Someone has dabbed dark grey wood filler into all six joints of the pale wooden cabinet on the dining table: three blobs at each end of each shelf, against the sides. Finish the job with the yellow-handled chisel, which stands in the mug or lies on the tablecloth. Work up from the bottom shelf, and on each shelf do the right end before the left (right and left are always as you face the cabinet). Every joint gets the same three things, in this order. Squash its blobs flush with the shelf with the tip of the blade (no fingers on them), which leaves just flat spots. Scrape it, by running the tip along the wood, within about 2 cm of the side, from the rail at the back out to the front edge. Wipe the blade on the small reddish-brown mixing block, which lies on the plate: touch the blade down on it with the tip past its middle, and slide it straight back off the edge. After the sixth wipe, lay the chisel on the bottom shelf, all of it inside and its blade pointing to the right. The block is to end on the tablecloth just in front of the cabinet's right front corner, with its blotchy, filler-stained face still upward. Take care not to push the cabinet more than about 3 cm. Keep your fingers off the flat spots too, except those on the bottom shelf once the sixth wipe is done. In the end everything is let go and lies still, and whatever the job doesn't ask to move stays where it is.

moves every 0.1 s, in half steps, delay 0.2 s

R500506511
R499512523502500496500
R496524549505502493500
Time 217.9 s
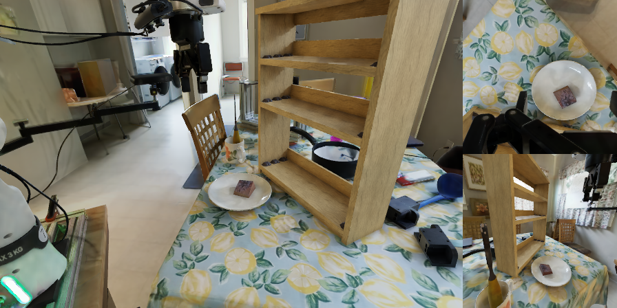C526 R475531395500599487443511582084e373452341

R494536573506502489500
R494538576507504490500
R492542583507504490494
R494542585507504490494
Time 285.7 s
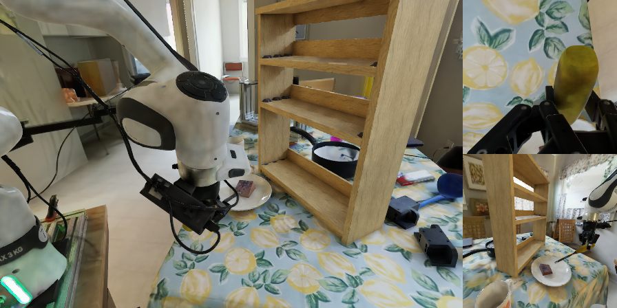C526 R476594360486594532417472549032e396454342

R557360491481526506490
R581370499477532510490
R592376500478538512490
R595378497480542513490
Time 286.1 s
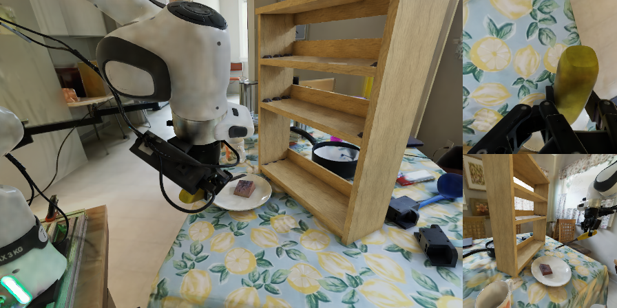C526 R480573358488595530422472556032e384452340

R586378484483546511490
R578378472484550509490
R558378460488554505490
R542378451493554501490
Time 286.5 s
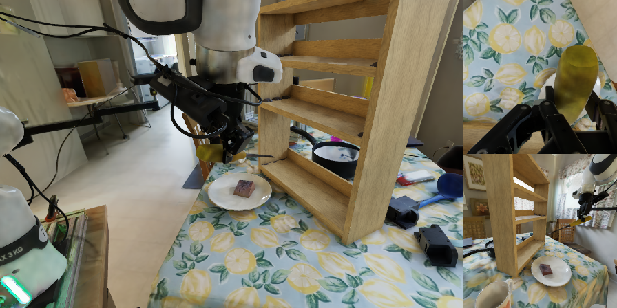C526 R492552359490596527436473572032e384453341

R526380446496556498490
R514380444499556493490
R530400459499550493490
R548422475502544493490
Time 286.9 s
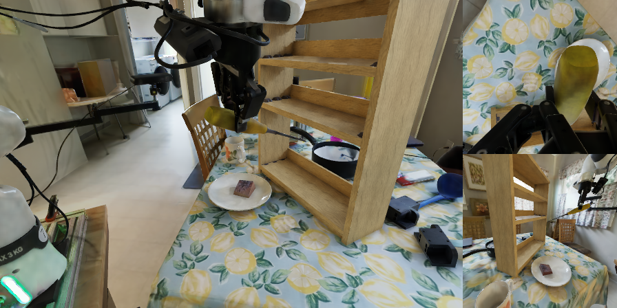C526 R500534353496596528457474586032e383452340

R549452491502532496490
R559484503500520500490
R565504506499514501490
R569514507499510501490
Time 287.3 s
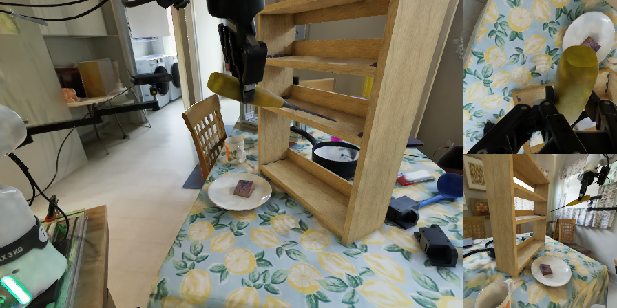C526 R503522349506596529471474592032e380452340

R567516511499508501490
R559514511499508501490
R552510512497506500490
R546506509497506500490
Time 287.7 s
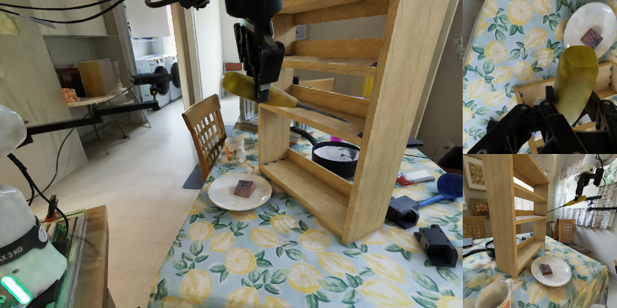C526 R510522350506595529475473593032e386453340

R542504510497506497490
R541504509497506497490
R538506509497506497490
R541506509497506497490
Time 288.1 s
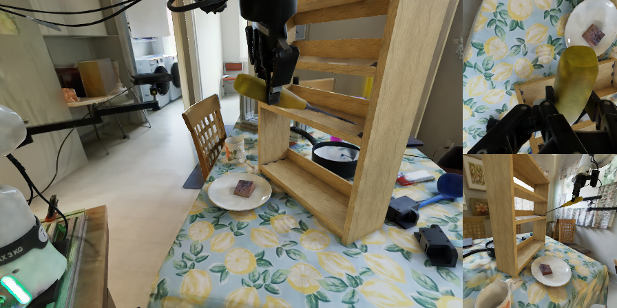C526 R514523351505596529475473593032e391453340

R536506507499506499490
R532506506499508499490
R527504505499508499490
R522504504497506497490
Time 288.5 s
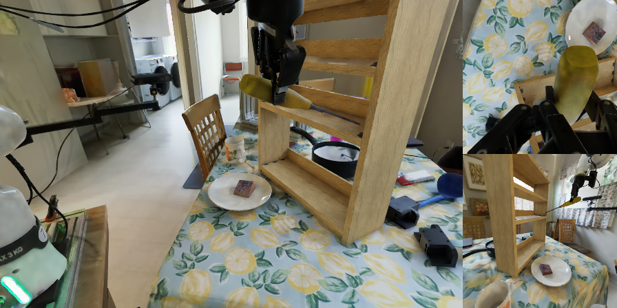C526 R516524351505596529475473593032e393454340

R521502505497506497490
R520502504497506497490
R518502502497506497490
R513504499
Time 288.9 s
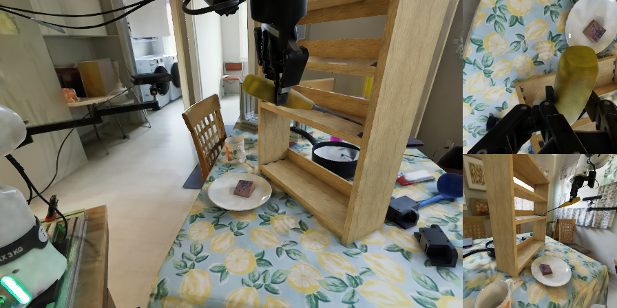C526 R517524351505596529475473593032e394454340

R507504496
R502502493
R499500493
R497498494
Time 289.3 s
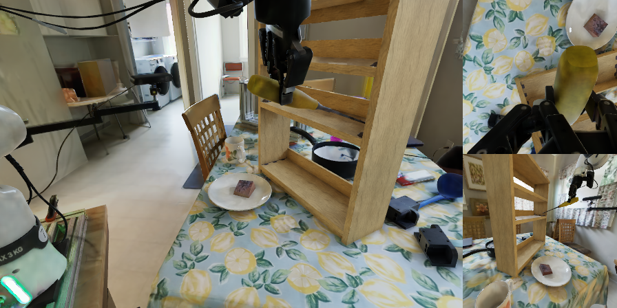C526 R520524353507596529477474594032e395454340

R497500497
hold
hold
hold
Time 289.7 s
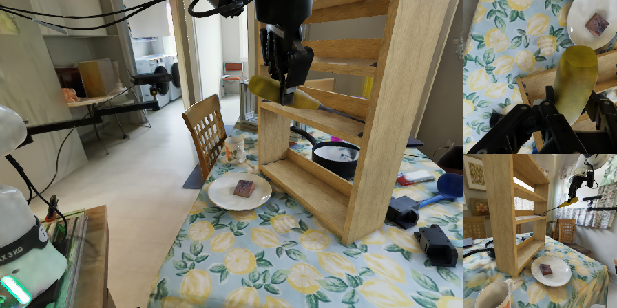C526 R520524352507596528478474594032e395454340

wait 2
R499508490
R498516480
R499526484
R499534490
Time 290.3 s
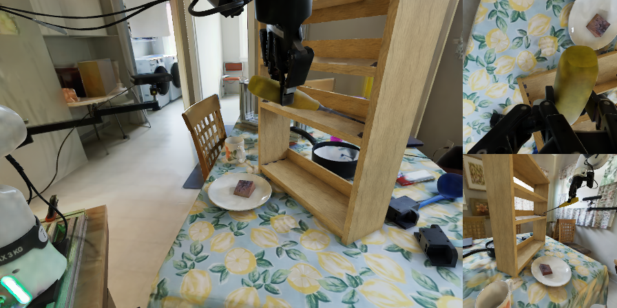C526 R520525351507596528478475594032e395454340

R497544497
R497550500
R497540500
R497528500
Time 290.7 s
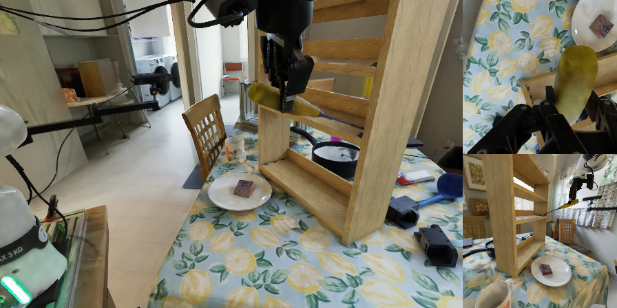C526 R520528350507596527478475594032e395454340

R496518498
R496512498
R496508498
R494506500
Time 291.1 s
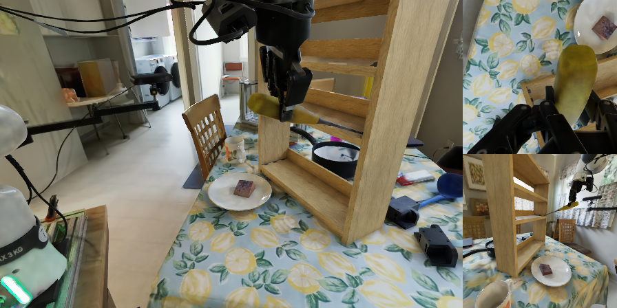C526 R519531350507596527478475594032e395454340

R504484504
R512466510
R539468521
R564476534
R571490538
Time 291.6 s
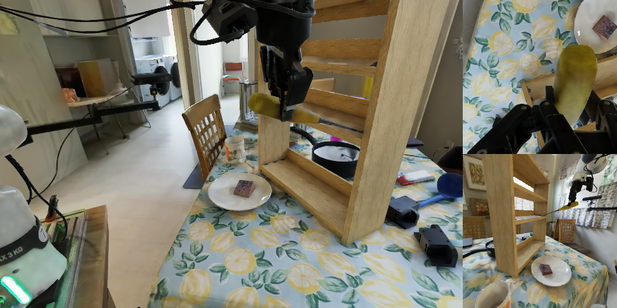C526 R520530350508596527478475594032e396454340

R552512531503500506490
R530526518503498506490
R510532507503500506490
R497532503
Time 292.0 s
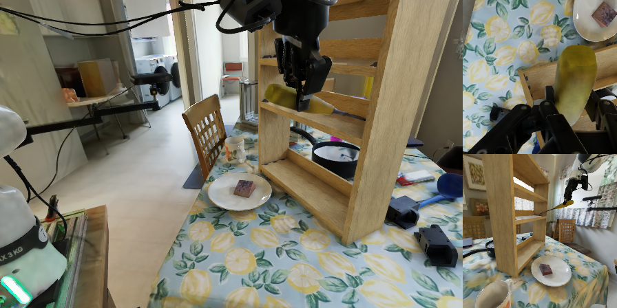C526 R528529354509596527477476594032e401456341

R496520501
R493512501
R493506501
R493504501
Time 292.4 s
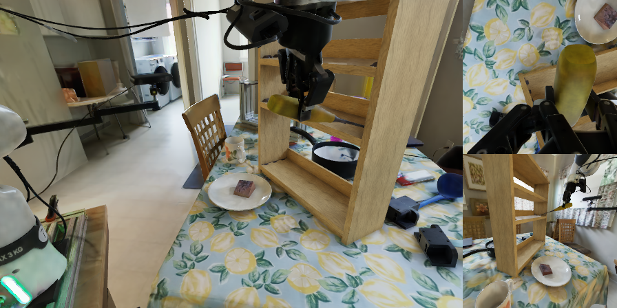C526 R528533354507596527478476594032e404456341

R493504501
R492502500
R500484506
R508466512
R536468524
R562476535
R569490540
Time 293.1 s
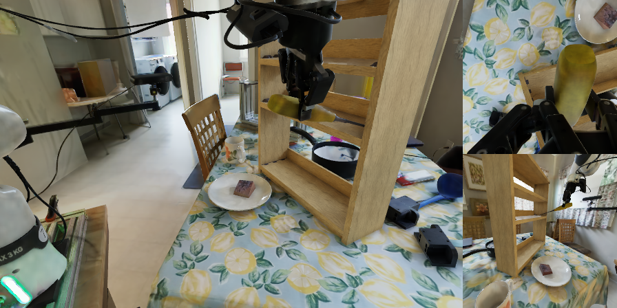C526 R529532354507596527477476594032e404456341

R552512531503498506490
R529526520504498507490
R508536509504500507490
R494536503503500506490
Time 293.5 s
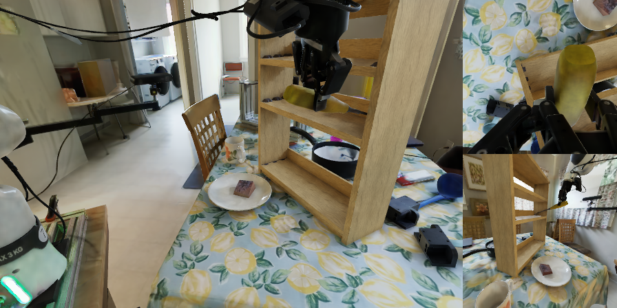C526 R536530358510596527477476594032e409458342

R491524502
R491514502
R493508501
R493504501
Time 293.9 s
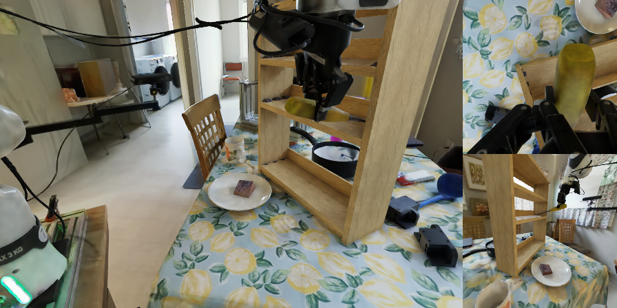C526 R537535358507596526477476594032e412460342

R493504501
R492504500
R514504512
R536504524
R534504523
R529504520
R518504513
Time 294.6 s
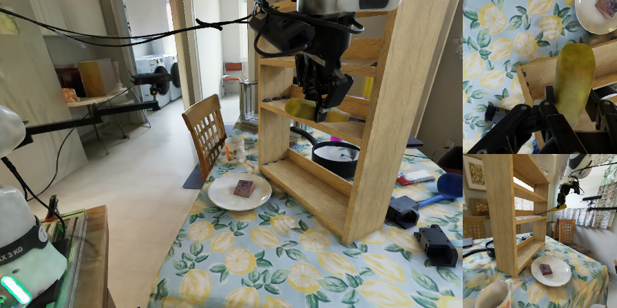C526 R538535359507596526477476594032e413460342

R508500509
R496496504
R487494501
R465494491
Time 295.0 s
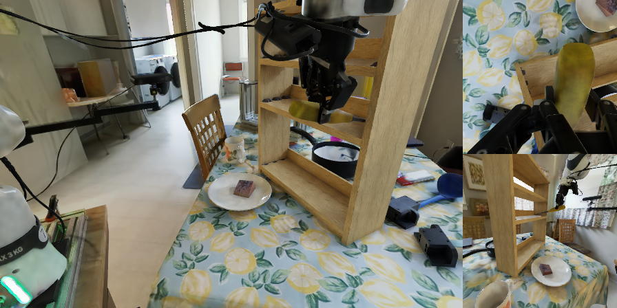C526 R539536360507596526477476594032e415461342

R444494483
R422496474
R408496471
R398496466
R394498464
